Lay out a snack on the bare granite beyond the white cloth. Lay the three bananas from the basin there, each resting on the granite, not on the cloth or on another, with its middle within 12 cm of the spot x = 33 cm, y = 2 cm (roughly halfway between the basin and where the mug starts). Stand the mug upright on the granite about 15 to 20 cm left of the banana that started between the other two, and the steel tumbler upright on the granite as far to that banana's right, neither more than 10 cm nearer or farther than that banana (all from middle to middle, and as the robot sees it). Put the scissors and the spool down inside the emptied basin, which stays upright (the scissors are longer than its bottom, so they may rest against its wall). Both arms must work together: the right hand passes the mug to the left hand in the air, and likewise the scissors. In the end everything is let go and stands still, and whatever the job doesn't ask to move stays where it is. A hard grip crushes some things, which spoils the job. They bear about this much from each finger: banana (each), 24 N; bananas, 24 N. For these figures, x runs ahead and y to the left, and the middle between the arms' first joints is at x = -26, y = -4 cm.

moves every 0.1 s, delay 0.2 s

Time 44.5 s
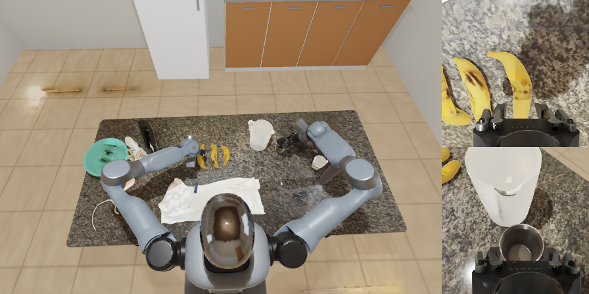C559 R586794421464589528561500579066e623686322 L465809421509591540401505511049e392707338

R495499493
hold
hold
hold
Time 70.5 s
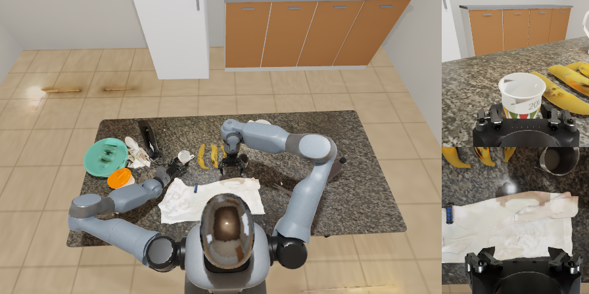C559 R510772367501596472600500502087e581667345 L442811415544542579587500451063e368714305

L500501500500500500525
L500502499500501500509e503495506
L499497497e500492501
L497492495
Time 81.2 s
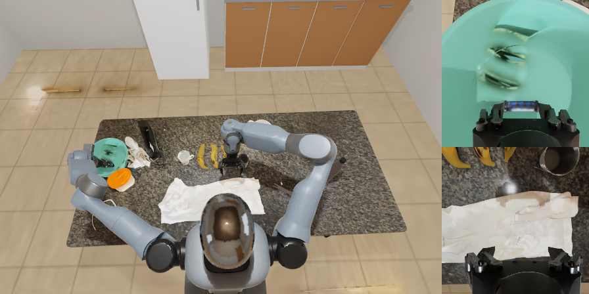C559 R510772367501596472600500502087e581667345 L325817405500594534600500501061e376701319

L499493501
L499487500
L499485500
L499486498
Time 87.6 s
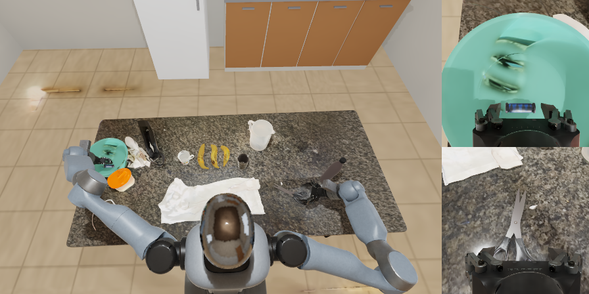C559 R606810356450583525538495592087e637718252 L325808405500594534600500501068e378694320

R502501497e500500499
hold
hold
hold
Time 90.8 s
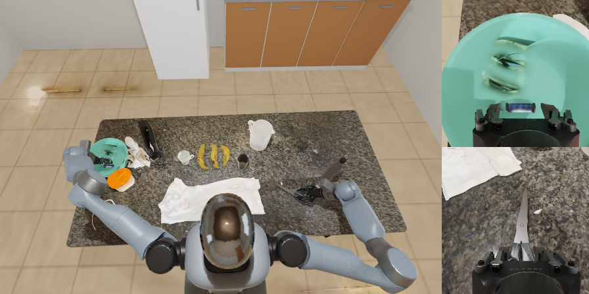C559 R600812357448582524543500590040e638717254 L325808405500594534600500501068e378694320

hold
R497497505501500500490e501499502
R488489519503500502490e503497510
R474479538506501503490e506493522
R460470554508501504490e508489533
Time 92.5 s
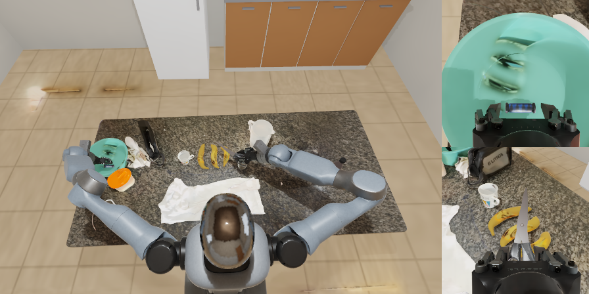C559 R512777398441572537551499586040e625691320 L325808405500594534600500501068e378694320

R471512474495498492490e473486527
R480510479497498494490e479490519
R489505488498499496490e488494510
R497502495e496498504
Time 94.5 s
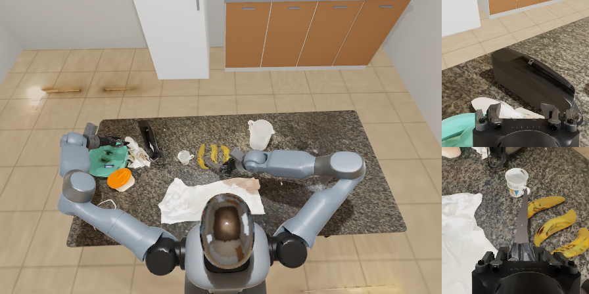C559 R496783385451582528549500587040e610683335 L361775424537577551586492449068e375685312

hold
L519499504500505500500e503499505
L571498511502521501500e513496517
L639499510503542502500e527493533
L603500504501530501500e520495525
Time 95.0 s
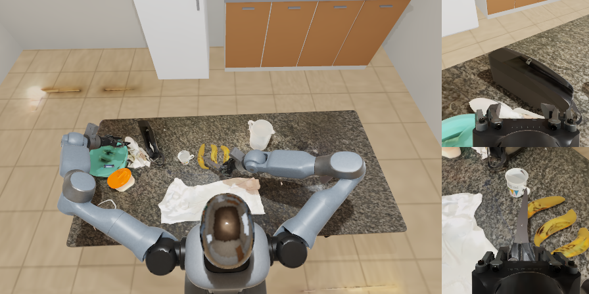C559 R496783385451582528549500587040e610683335 L367775425540577549582493444068e377685313

L622504486501536500500e526496528
L663512455502556501500e538498538
L632506465500542499500e532498531
L612507447500540499500e531502527
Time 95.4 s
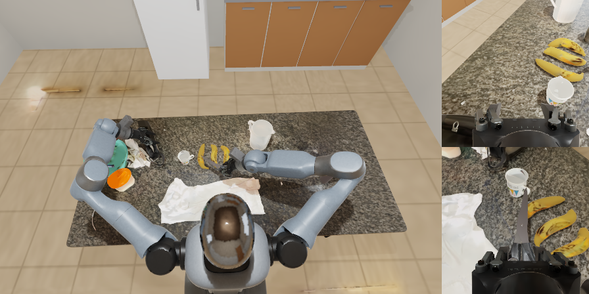C559 R496783385451582528549500587040e610683335 L419775425559578523538498407068e386683324

L610515421501552500500e536505529
L592506441499537498500e532503524
L555505452500526499500e522503515
L532507461501522500500e514504510
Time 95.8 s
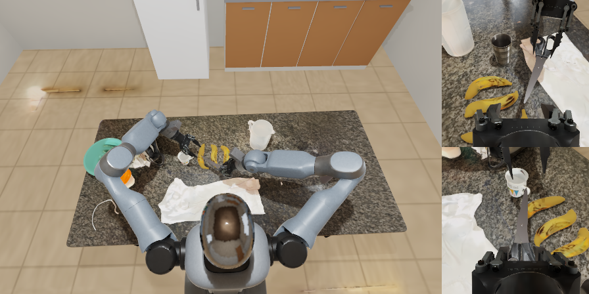C559 R496783385451582528549500587040e610683335 L471778403561577481471500404068e400683338

L530502472499514499500e513503509
L505502494
L496502501
L498502500
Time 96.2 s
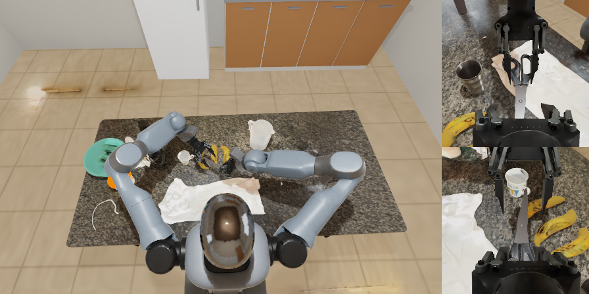C559 R496783385451582528549500587040e610683335 L484779391556577468449501414068e406683342

L498501500
L498501499
hold
hold
hold
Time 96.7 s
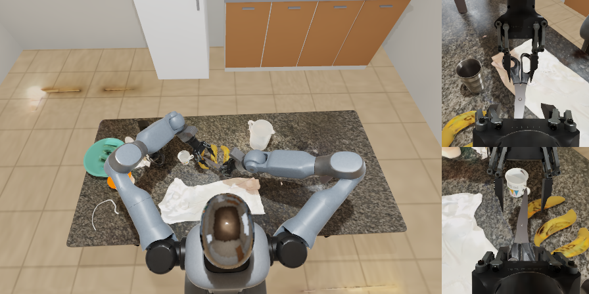C559 R496783385451582528549500587040e610683335 L484779391556577468449500414068e406684342

hold
L503505498500500500473
L507510496500500500473
L508511494500500500481
L507509494500501500495
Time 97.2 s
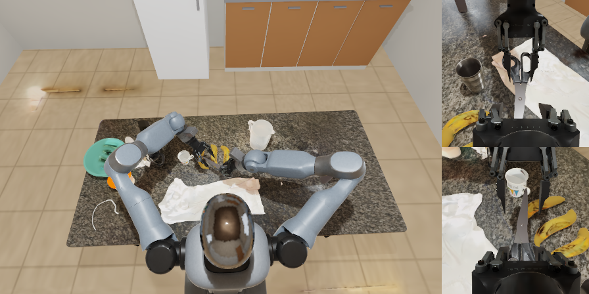C559 R496783385451582528549500587040e610683335 L484781391556577468450501414053e406684342

L506507496
L504504498
L504503498
L504503498e506496502
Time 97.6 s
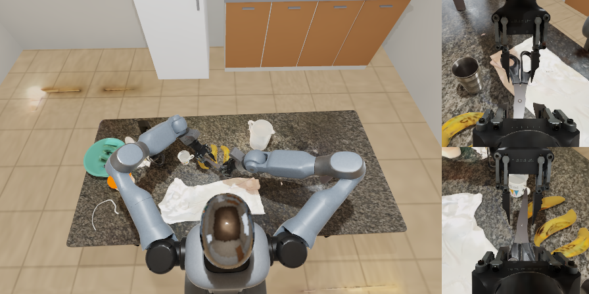C559 R496783385451582528549500587040e610683335 L486784389555577468449500414042e407685343

L504504498e507496502
L504503499
L505502499
L504502498
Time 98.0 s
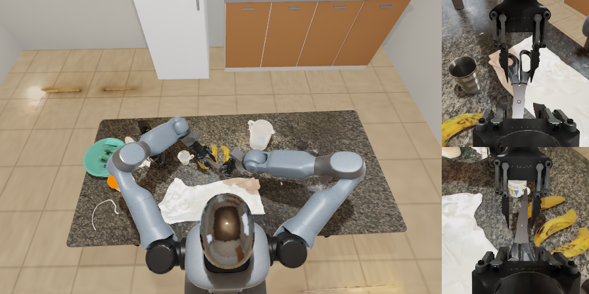C559 R496783385451582528549500587040e610683335 L487786389555577467449500414042e408684344

L503501499500500500460
L502500500500500500460
L502500500500500500470
L501500499500500500480
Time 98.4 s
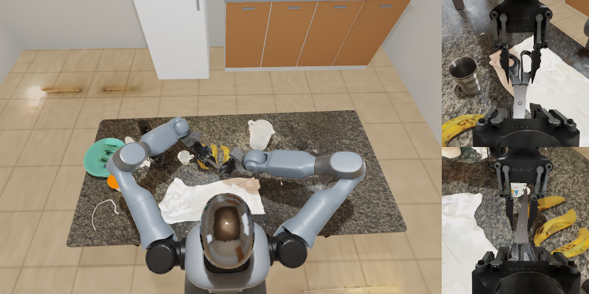C559 R496783384450582528549500587040e610683335 L488786389555577468449500414025e408684344

L501500499500500500480
L501499499500500500480
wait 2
R500500501501500500540
R500500501501500500540
R500500499500499500540e494487500
R499500498499499500540e491483500
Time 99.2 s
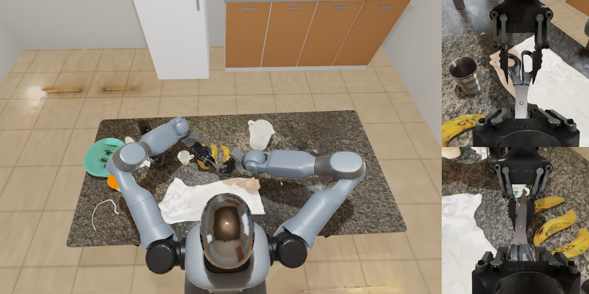C559 R496783385450582528549500587053e610683335 L488787388555577468450500414020e409684344

R502494499500500500527
R503489498500500500515
R503486496e496478491
R502485496e494474490
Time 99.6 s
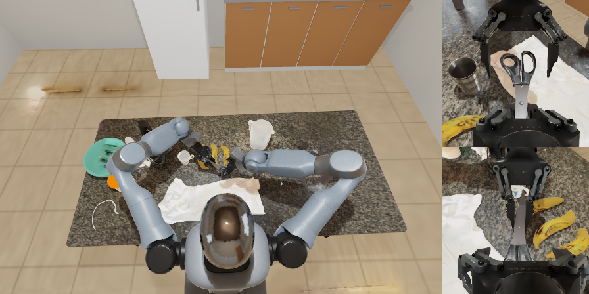C559 R497781385451582528549500587103e609678334 L488786388555577468449500414020e409684344

R504486497
R503486497
R502492497
R500497498e495488497
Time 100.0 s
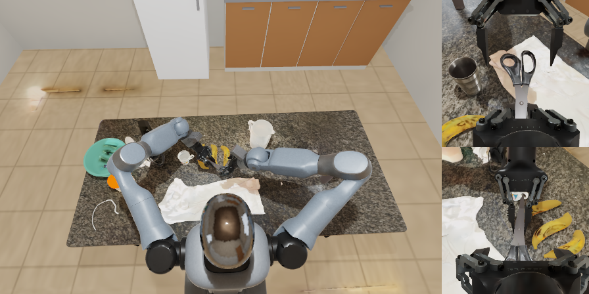C559 R498776384451582528549500587103e609673331 L488786388555577468449500414020e409684344

R499500498e494489498
hold
hold
hold
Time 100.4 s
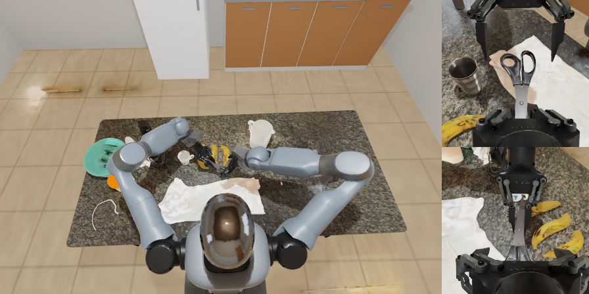C559 R498775384451582528549499587103e609671329 L488786388555577468449500414020e409684344

R507498501500502500500e502494494
R527491507502506498500e510490480
R551482512504512497500e519485462
R566475512504517497500e525485447
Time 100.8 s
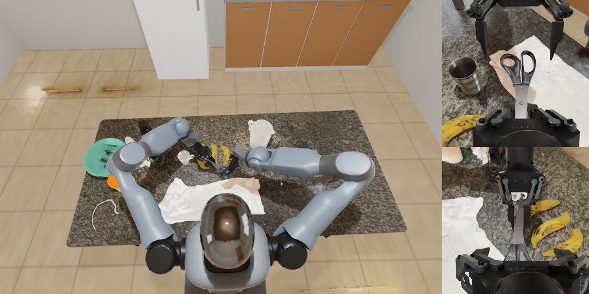C559 R501774384452582529551499586103e610670326 L488786388555577468450500414020e409684344

R569473505504519498500e528491439
R562472498504518501500e528499437
R550476490503516503500e525508440
R535481487502513504500e521514450
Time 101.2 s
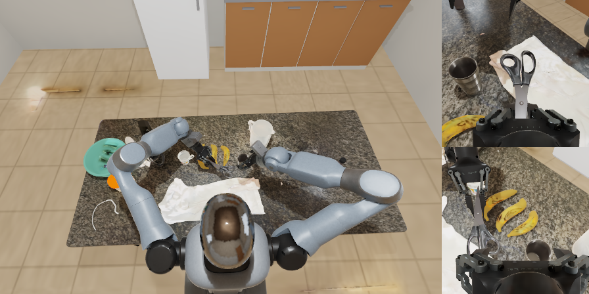C559 R527764389463582544570493571103e621666307 L488786388555577468450500414020e409684344

R520488487501509505500e515515463
R510493492500505504500e509511478
R503497496e503504492
hold
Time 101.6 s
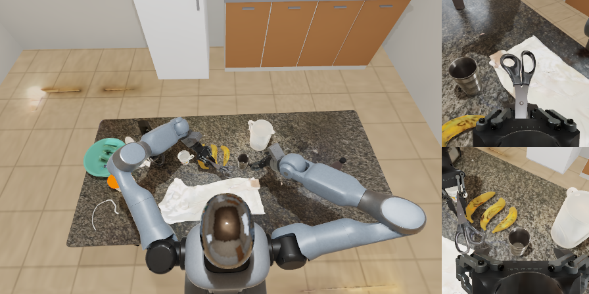C559 R540758385467579552581496558103e630670289 L488786388555577468450500414020e409684344

hold
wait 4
L485499515500494501490e495500497
L442494552501476504490e479496487
L377487592501453508490e459492472
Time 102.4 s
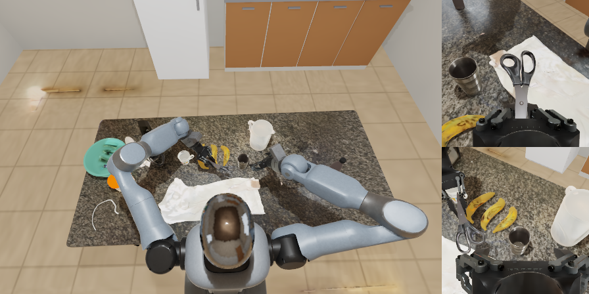C559 R541757384466579552582497557103e630671287 L487786390556577469452500413020e406684342

L405490566502466506490e470494479
L374483561502460505490e466495472
L313473559500440504490e454496458
L343480541502455504490e461499464
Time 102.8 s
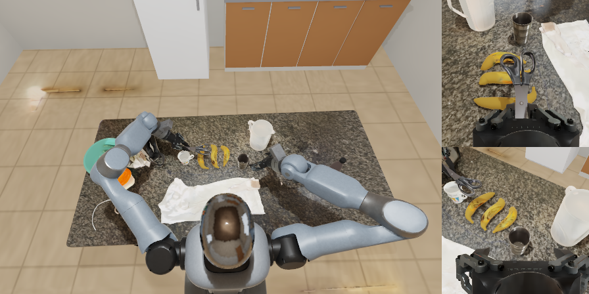C559 R541757384466579552582497557103e630671287 L450782414559581498499498400020e396682334

L348482511501459502490e468503466
L332476493500451498490e468504461
L361486487501464501490e473506467
L402494476499475501490e482506476
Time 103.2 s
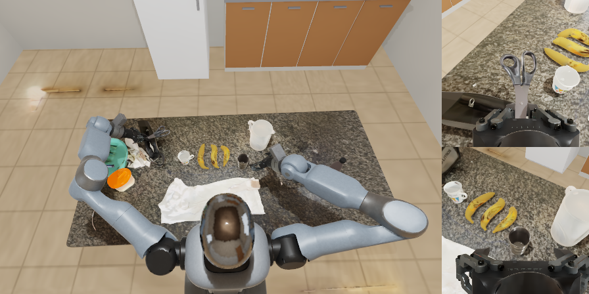C559 R541757384466579552582497557103e630671287 L383772425545582536565498424020e383681320

L437488485500481498490e490503484
L450496486501487500490e491504487
L489503494
L504498502
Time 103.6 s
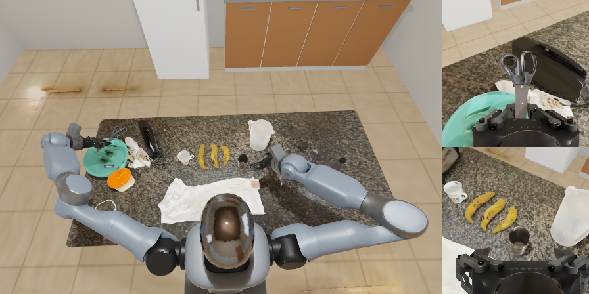C559 R541757384466579552582497557103e630671287 L342768415528582550589497454020e374684309

hold
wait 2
L490520498496495502490e503505508
L466560490488483505490e507515521
L448591474481474508490e510526529
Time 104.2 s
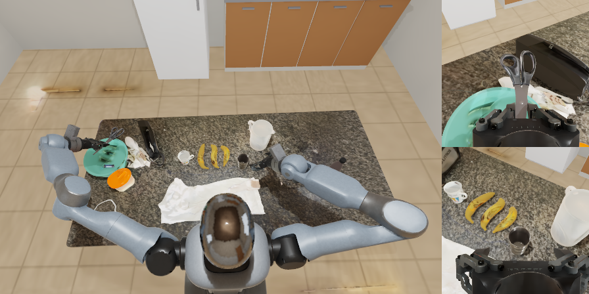C559 R541757384466579552582497557103e630671287 L341769415527582550590498456020e374685309

L454579467483479509490e508523523
L478535481492492505490e504511510
L496505498
L500498502
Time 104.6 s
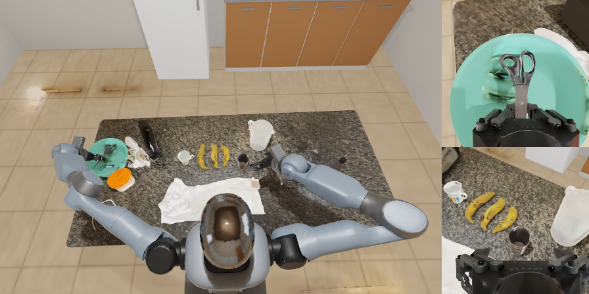C559 R541757384466579552582497557103e630671287 L325797406507593537599499483020e377692317

hold
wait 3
L502505500
L504509500
L504512499
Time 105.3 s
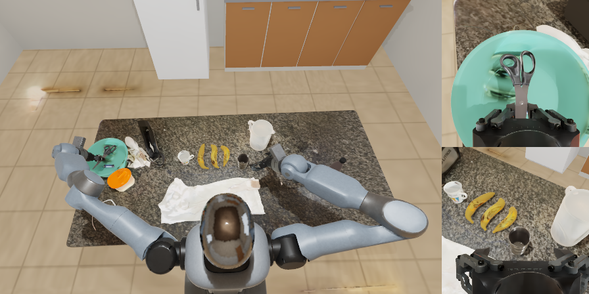C559 R541757384466579552582497557103e630671287 L324798406506593537599500484020e377692318

L502513498
L501513499
L500513499
L499512499
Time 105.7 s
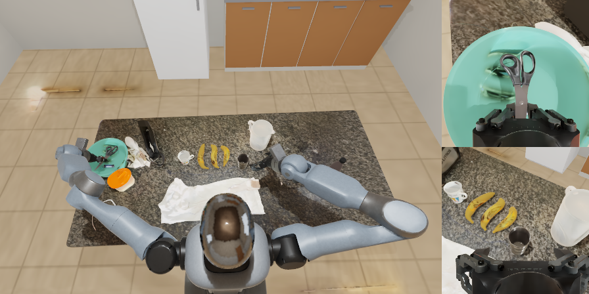C559 R541757384466579552582497557103e630671287 L326802406506593537599500483020e377694318

L499512499
L499512500
L499513500
L499507500500500500531
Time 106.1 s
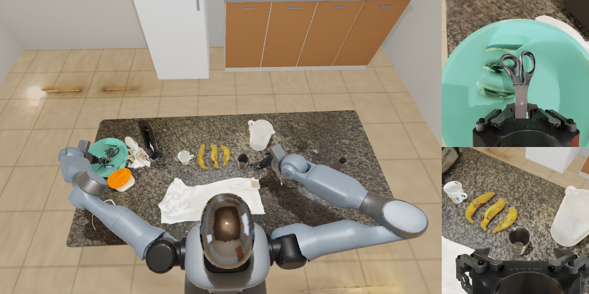C559 R541757384466579552582497557103e630671287 L326808406506593537599500484020e377697319

L499502500500500500531
L499499501500500500525
L501501500500500500508
L501495500500500500540
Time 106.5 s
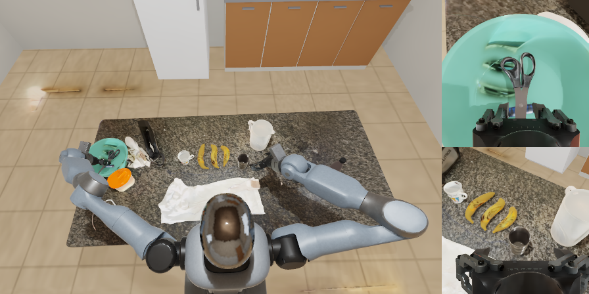C559 R541757384466579552582497557103e630671287 L325809406506593537599500484045e377698320

L501489500500500500540
L499486499500500501540
L499487498499500500524
L499487497499500500512
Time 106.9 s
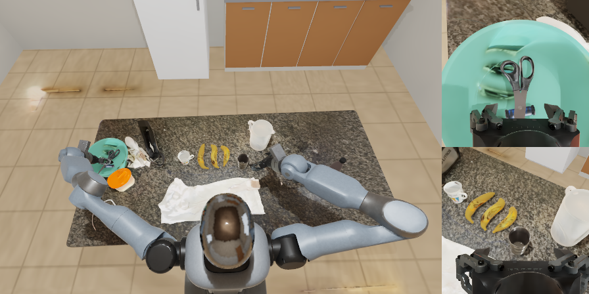C559 R541757384466579552582497557103e630671287 L326805407506593537599500483090e377696319

L497486498
L499492499
L499499498
L499502497
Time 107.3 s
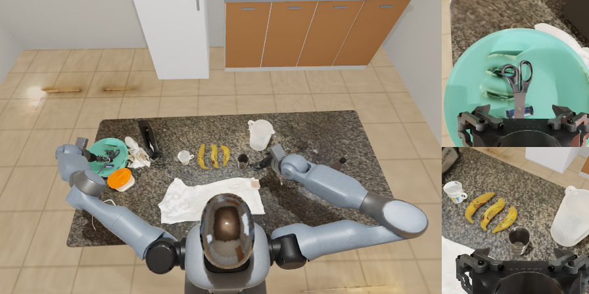C559 R541757384466579552582497557103e630671287 L326800407506593537599500483102e377693318

L499502497
L499501498
L499501498
L499501498
hold
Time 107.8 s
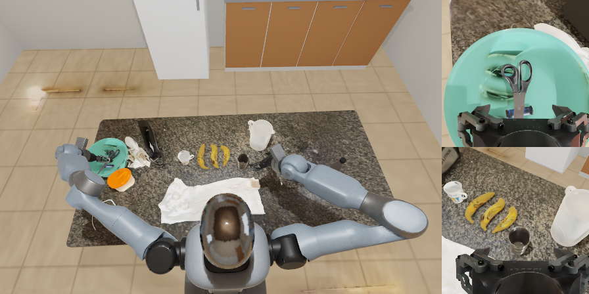C559 R541757384466579552582497557103e630671287 L326800407506593537599500483102e377692318

hold
L502493499500501499500e500496498
L509475495499504498500e500483494
L516455488497506497500e501469488
L520442482496507496500e502461482
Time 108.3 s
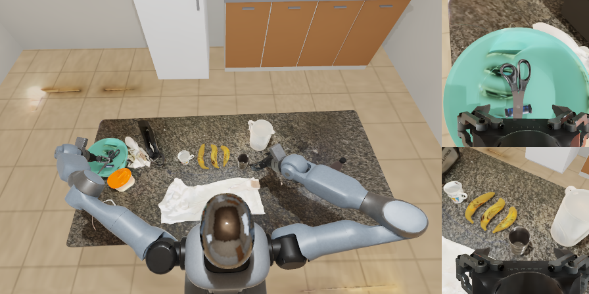C559 R541757384466579552582497557103e630671287 L327798405508593536598499482102e377690317

L520440478496507496500e503461479
L516449477497505497500e503467479
L510468483498503498500e502479485
L506488493e501493494
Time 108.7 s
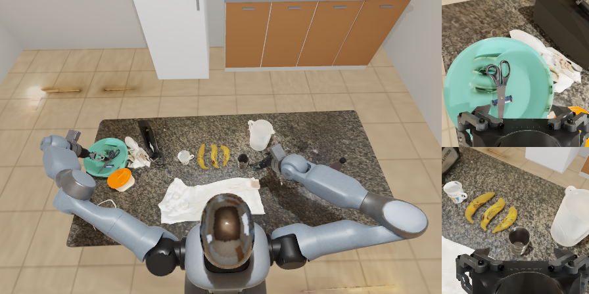C559 R541757384466579552582497557103e630671287 L334776397515594529596493473102e378677310

L503498498
hold
hold
hold
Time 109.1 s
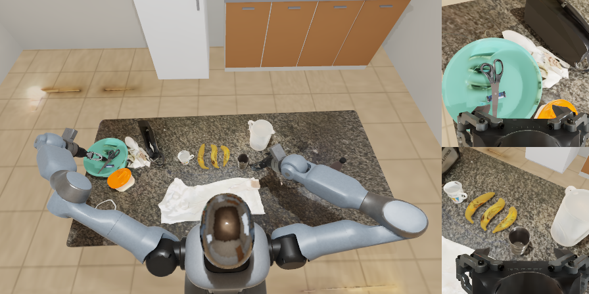C559 R541757384466579552582497557103e630671287 L336771394517595528595491471102e378673307

hold
hold
hold
hold
